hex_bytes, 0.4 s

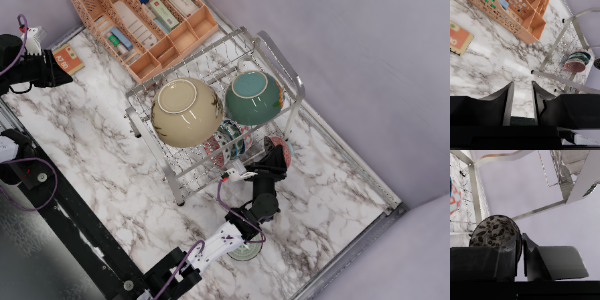R 132 1348 348, 4 3 100, 40 -92 1, 6. L -457 1351 563, 60 65 46, 80 -54 -28, 35. Camera 1592, 0 97 25, 100 0 0

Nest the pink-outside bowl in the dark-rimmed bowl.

74C7BA5F083F7B9AE4FFF80080080080080080094D
